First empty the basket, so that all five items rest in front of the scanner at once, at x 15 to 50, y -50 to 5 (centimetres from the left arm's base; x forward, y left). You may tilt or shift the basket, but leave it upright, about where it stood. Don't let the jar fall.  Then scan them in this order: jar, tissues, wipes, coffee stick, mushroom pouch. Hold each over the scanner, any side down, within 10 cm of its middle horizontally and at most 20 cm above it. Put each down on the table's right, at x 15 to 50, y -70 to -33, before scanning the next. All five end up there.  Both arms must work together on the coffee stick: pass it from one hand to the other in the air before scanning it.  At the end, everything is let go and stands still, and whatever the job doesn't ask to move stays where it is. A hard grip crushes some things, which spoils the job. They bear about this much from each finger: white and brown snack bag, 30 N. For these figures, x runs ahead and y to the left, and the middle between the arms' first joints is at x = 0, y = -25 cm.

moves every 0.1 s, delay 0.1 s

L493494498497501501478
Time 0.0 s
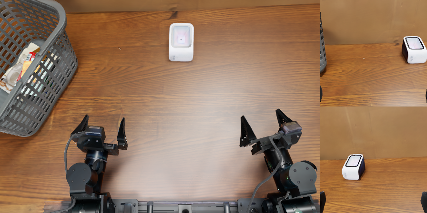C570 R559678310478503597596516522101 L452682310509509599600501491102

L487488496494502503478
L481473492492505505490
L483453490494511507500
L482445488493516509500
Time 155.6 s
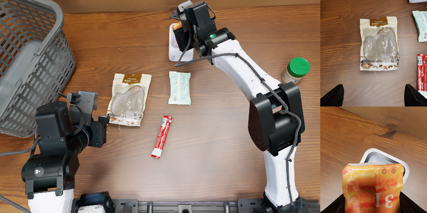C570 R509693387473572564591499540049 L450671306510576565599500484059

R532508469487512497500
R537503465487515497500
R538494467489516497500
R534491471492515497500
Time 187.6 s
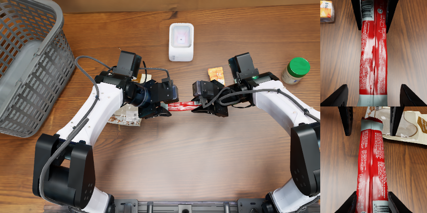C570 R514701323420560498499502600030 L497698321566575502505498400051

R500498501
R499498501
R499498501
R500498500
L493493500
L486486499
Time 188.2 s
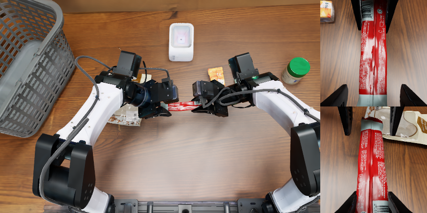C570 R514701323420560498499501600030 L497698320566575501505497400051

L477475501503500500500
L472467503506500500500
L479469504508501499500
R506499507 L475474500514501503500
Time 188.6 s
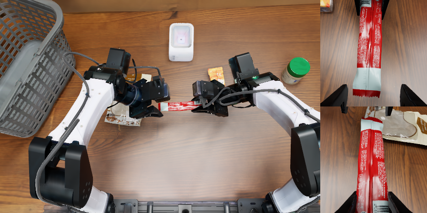C570 R514701323420560498499501600030 L490694320565576499507493400051

R513499515 L468481494518501507500
R511499515 L472486493515500507500
R512499528502504502500 L473501487514500511500
R512499535500508502500 L474515484513499514500
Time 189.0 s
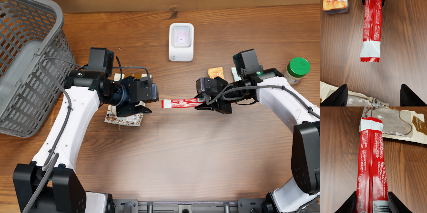C570 R517699325420560500499500600030 L482687320562578512507510401051

R508497541500515503500 L470522482516497516500
R502494543500520504500 L469522483518496517500
R498495538496523505500 L469524482517496518500
R498499531491526504500 L469526482516496518500
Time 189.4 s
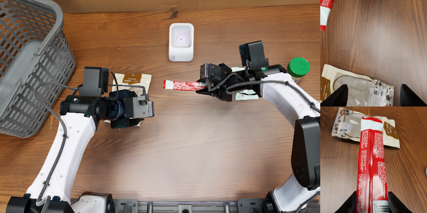C570 R518696339418555516512490599030 L475692316551581528506529405051

R497499530490528504500 L469527483516495519500
R496497530491529504500 L469527483517495519500
R494496530492529504500 L468527483517495519500
R495496532493529504500 L469527482516495519500
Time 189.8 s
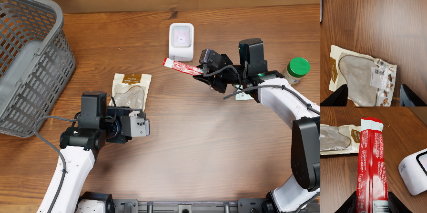C570 R517693350421550536537491592030 L468699312537580547503550413051

R497497534494530504500 L470530483516495519500
R498497535494530504500 L470532484516495518500
R498500537495530504500 L472538486513495517500
R498501538496530503500 L476542488510495515500
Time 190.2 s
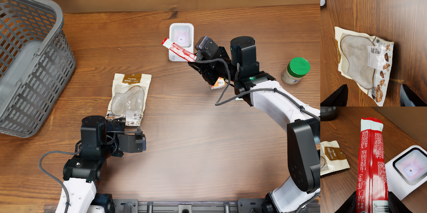C570 R514689360431546555560494580030 L460707308523573565496567426051

R500503532496523502500 L481533490505496511500
R501502533497523502500 L486531491501496508500
R500499534499522502500 L490525496502497506500
R498498532501520502500 L491526495500497504500
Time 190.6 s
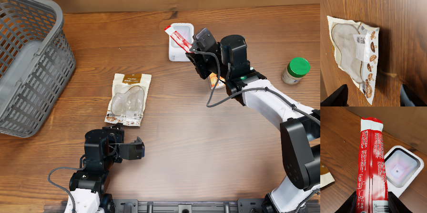C570 R514688367442546567575498566030 L457714308516567573491574434051

R499500529501519502500 L492524490496498504500
R500501526500517502500 L494516491497498503500
R500501524500515501500 L494509494499497502500
R499500522500513501500 L494508494499497502500
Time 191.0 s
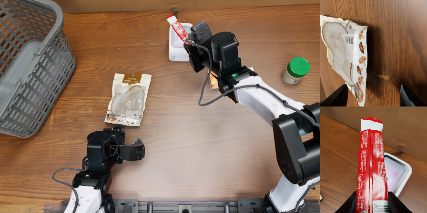C570 R513687373452544576584499554030 L456719307514568572489573433051

R499501518500510501500 L494509494498497502500
R499503516500510501500 L495509494498498501500
R498505515500510500500 L496506495
R497504516500510500500 L497504497
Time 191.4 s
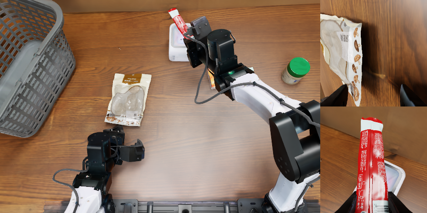C570 R513685377457543580588499547030 L455721306513569571489572432051

R497503516500509500500 L498501499
R499503513500507500500
R500505510500505500500
R499507508499504499500
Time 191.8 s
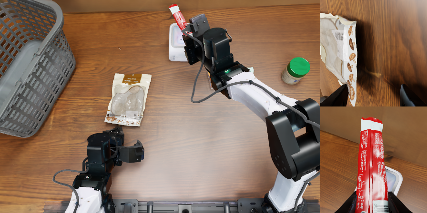C570 R512684379461542582590500543030 L455721306512570571490572431051

R499507508499503499500
R498507508499503499500
R499507505
R499504503
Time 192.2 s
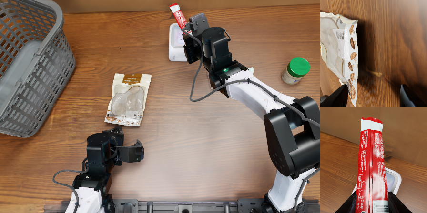C570 R512686380463542583591499541030 L454721306512569571490572431051

R500501502
hold
hold
hold
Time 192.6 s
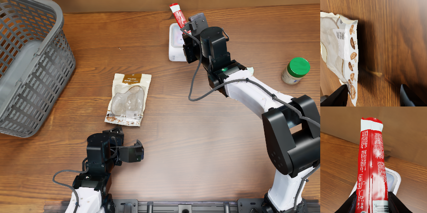C570 R512686381464543583592499540030 L454721306512569571490572431051

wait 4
R508502495499501500500 L500501504502500500500
R517503491499503500500 L501501509
R530506484497505500500 L501503511503500500500
R540505479497507500500 L501505510502500500500
R537492485500507501500 L500505506
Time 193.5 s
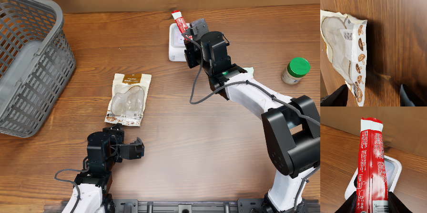C570 R515692378466547581592500539030 L455721309512566574490575435051

R540487486502507501500 L500504505
R542490483501507501500 L500503506501500500500
R546495480500508500500 L501502508
R547495479500508500500 L501503508502500499500
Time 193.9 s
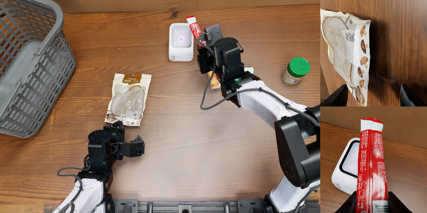C570 R526692373471550582594500533030 L455721311512564576490577436051

R547496478499508500500 L501503508
R548497477499508500500 L501503507502500499500
R534496483500506501500 L501502505
R533499482499505500500 L501503504
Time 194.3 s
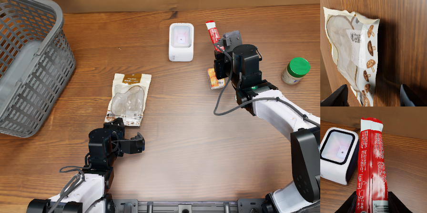C570 R540692367479551583597500525030 L455722314512562578491579439051

R536502479498506500500 L502503504501500499500
R544503475498507500500 L503502507
R532500481499505500500 L502503504
R530501481499504500500 L502502504501501499500
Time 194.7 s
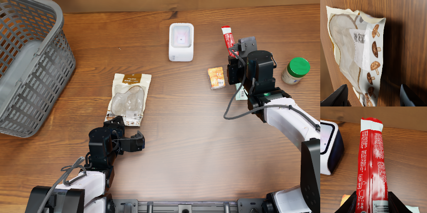C570 R551694363486553583599500517030 L455722316512561579491580440051

R533503478498504500500 L503499507503501499500
R542505474497505499500 L503502507502501499500
R530501480499503499500 L503503503
R527503480499502499500 L503503503501501499500
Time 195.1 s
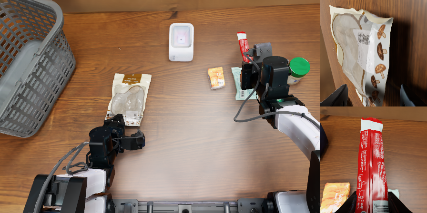C570 R561695358492556582600500510030 L455722318512558581491581443051

R530507477498503499500 L503501505
R539511474497504499500 L503503505501501499500
R538516475498504499500 L503503505502501499500
R533522476499502499500 L503501506503501499500
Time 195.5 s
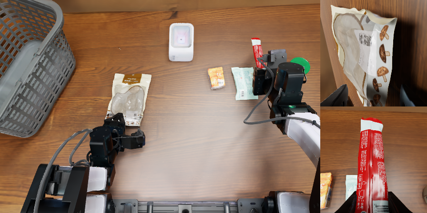C570 R572698353497559581600500503030 L455722319512555582492583445051

R530526477499501499500 L503504504
R525531480 L504504504501501499500
R520539483498499500500 L504502505502501499500
R515546482496498500500 L504503505502501499500
